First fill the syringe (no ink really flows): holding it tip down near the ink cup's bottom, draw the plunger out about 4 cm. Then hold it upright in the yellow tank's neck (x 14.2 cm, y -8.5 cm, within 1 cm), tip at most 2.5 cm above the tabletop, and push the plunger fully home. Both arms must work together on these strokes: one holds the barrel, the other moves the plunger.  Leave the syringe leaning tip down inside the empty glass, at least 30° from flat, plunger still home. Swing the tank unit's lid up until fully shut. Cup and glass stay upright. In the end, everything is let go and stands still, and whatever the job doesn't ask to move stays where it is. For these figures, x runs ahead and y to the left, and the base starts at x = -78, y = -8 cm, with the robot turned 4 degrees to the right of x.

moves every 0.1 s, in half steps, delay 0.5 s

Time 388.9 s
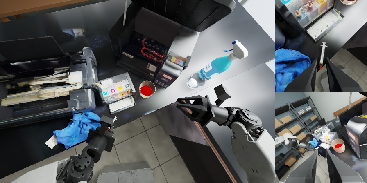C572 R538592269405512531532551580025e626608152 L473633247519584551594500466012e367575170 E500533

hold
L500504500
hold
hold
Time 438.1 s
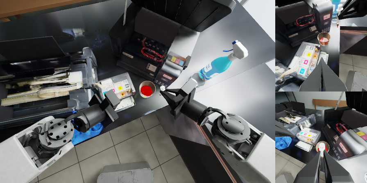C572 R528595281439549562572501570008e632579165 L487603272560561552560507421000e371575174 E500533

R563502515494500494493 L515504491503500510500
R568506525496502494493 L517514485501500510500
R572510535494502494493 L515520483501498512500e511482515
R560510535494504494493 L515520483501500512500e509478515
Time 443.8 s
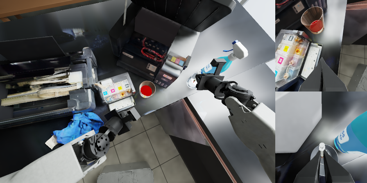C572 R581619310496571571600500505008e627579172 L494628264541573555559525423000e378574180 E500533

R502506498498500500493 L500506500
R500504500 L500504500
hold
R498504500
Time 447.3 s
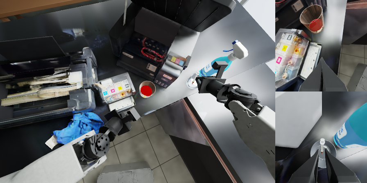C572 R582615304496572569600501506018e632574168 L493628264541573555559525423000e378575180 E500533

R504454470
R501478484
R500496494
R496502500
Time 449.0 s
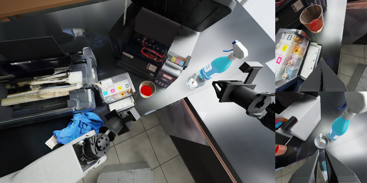C572 R584596292496572569600500505018e639566160 L493628264541573555559525423000e378575180 E500533

hold
R500504500
L498506500
L498508502
R500504498 L498512504
L498516506
R500504500 L498514504500498500500
L500516500
L500516500
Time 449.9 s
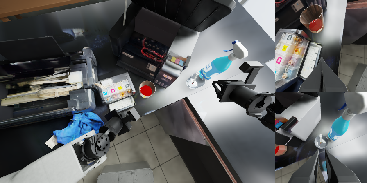C572 R584596292496572570600500505018e639566160 L493628264541573555559525423000e378575180 E500533

L502516500
L500516500
L500516498
L500514498e502520496
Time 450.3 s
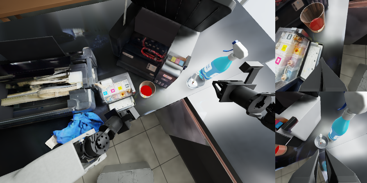C572 R584596292496572570600500505018e639566160 L493630266540573555559525424000e379576180 E500533

L500516500e502522496
L500520498
L500500500
hold
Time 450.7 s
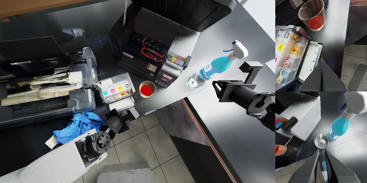C572 R584596292496572570600500505018e639566160 L493632266540573555560525424000e379577180 E500533

hold
hold
L500498504
L497496508
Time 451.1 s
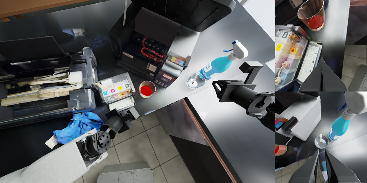C572 R584596292496572570600500505018e639566160 L493633266540573556560525424000e379579180 E500533

L495498514
L495498518
L495498518
L495498518
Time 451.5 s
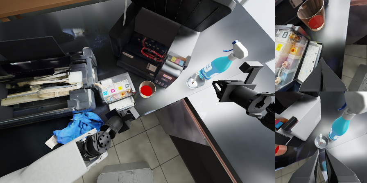C572 R584596292496572570600500505018e639566160 L493633266540573555559525424000e379578180 E500533

L493488518
L491478517
L489470517506498500500
L489464517506498500500
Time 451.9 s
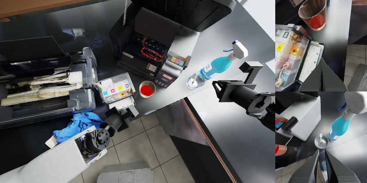C572 R584596292496572570600500505018e639566160 L493633267541574554559523423000e380578180 E500533

L491460519
L490462521
L496480504
L501494488
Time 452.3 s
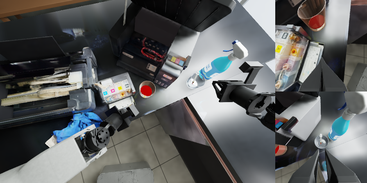C572 R584596292496572570600500505018e639566160 L493631268541574553558523422000e380576181 E500533

L502506478
L506510478
L503518488
L500518496
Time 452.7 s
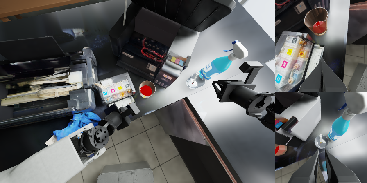C572 R584596292496572570600500505018e639566160 L493625270541573554558525423000e380575181 E500533

L500520500
L500520500
L500520502
L500520500
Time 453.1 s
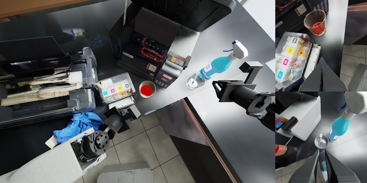C572 R584596292496572570600500505018e639566160 L494626266541573555558525423000e379575180 E500533

L500514500
L498506502
L498504502
hold
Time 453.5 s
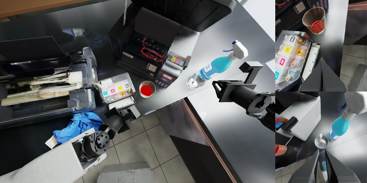C572 R584596292496572570600500505018e639566160 L493628266541573555559525423000e379576180 E500533

hold
hold
hold
hold
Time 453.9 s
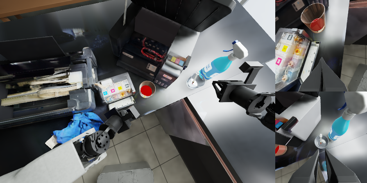C572 R584596292496572570600500505018e639566160 L493629266540573555559525423000e379577180 E500533

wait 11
L497502510
L495500518
L490484527
L490468529
L487456539
L484454549
L482466547
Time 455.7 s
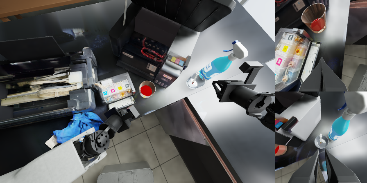C572 R584596292496572570600500505018e639566160 L492630268540573555560525424000e379576180 E500533

L487482535
L494494522
L499496514
L497496514
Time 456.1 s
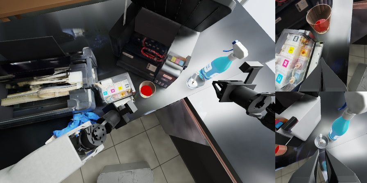C572 R584596292496572570600500505018e639566160 L489625274541573555559524423000e380574181 E500533

L495496516
L495496516
L497496514
L497494514
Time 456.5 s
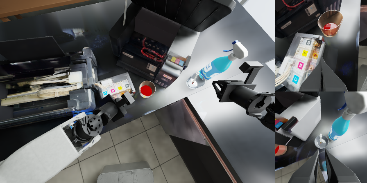C572 R584596292496572570600500505018e639566160 L488623278540573555560525424000e380572182 E500533

L497494512
L495494512
L495494512
L495494512
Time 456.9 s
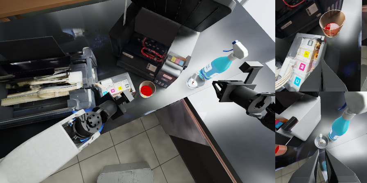C572 R584596292496572570600500505018e639566160 L488623279541573554559524423000e381571183 E500533

L493494512
L493494510
L493494510
L495496510
L495498508
L496500506
L495500508
L495500508
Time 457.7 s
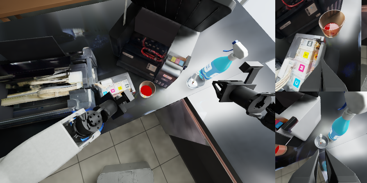C572 R584596292496572570600500505018e639566160 L488623280541574554559524423000e381571183 E500533

L496500506
L493500508
L493500508
L494500506
L495500508
L496500506
L498498502
L498494498
L505486484
L512478469
L522458447
L527448430494502498500
L527452436496504498500
L524464450
L512488469e494480500
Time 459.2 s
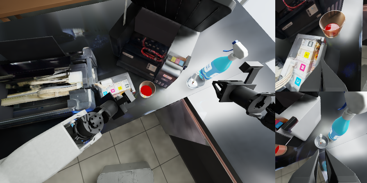C572 R584596292496572570600500505018e639566160 L489619278539572557560528425000e380570183 E500533

L506506478494502500500e496484500
L503506488
L507500490
L507506486494504498500
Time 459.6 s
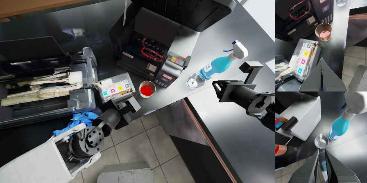C572 R584596292496572570600500505018e639566160 L493609269540571558560527425000e378568182 E500533

L507508486494504498500
L505506490
L502504494
L502504496
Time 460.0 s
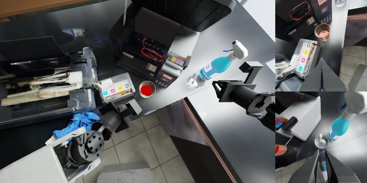C572 R584596292496572570600500505018e639566160 L492610269539572557560527424000e378566182 E500533

L500504496
L500504498
L500504500
hold
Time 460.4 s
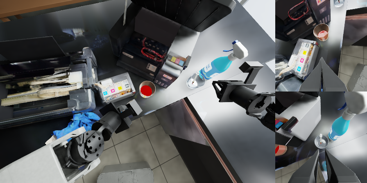C572 R584596292496572570600500505018e639566160 L493610268541573555559525423000e378566182 E500533

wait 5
L500502500500500500540
L500504500500500500540
L500504500500500500531
L500502500500500500510
hold
hold
hold
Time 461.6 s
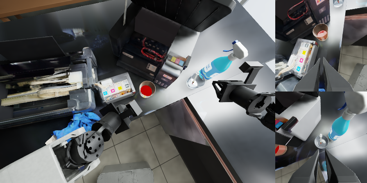C572 R584596292496572570600500505018e639566160 L493610267541573555559525423033e378566181 E500533

hold
hold
hold
hold
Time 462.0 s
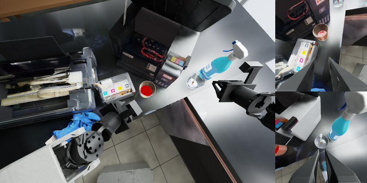C572 R584596292496572570600500505018e639566160 L493610267541573555559525423038e378566181 E500533

hold
hold
hold
hold
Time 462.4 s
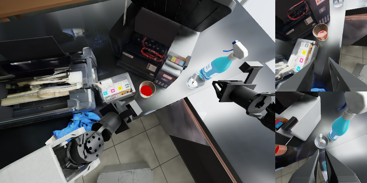C572 R584596292496572570600500505018e639566160 L493610267541573555559525423038e378566181 E500533

hold
hold
hold
hold
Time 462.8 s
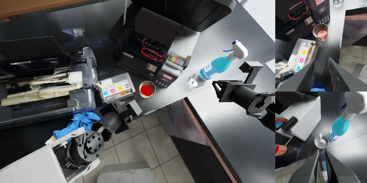C572 R584596292496572570600500505018e639566160 L493610267541573555559525423038e378566181 E500533

L500504500
hold
hold
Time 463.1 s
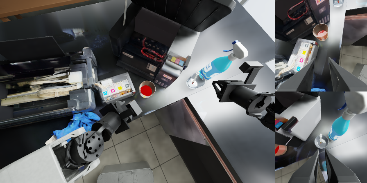C572 R584596292496572570600500505018e639566160 L493610267541573555559525423038e378566181 E500533

hold
hold
hold
hold
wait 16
done
